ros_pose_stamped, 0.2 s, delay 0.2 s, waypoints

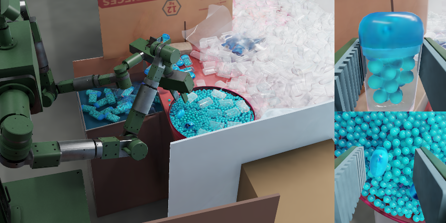R 587 -60 139, 35 10 -93, 69 -70 18, 33. L 633 393 94, 83 56 0, 56 -83 1, 35. Camera 173 -1547 1461, 17 72 -67, 97 -24 0
right_pose: {position: {x: 0.5865, y: -0.0600, z: 0.1390}, orientation: {x: 0.903, y: 0.387, z: 0.183, w: 0.021}}
right_gripper: {position: 0.0332}
left_pose: {position: {x: 0.6328, y: 0.3932, z: 0.0943}, orientation: {x: -0.673, y: -0.211, z: -0.678, w: 0.206}}
left_gripper: {position: 0.0354}

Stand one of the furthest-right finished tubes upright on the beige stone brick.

right_pose: {position: {x: 0.5869, y: -0.0608, z: 0.1380}, orientation: {x: 0.903, y: 0.388, z: 0.185, w: 0.020}}
right_gripper: {position: 0.0327}
left_pose: {position: {x: 0.6526, y: 0.3982, z: 0.0941}, orientation: {x: -0.671, y: -0.211, z: -0.681, w: 0.201}}
left_gripper: {position: 0.0094}
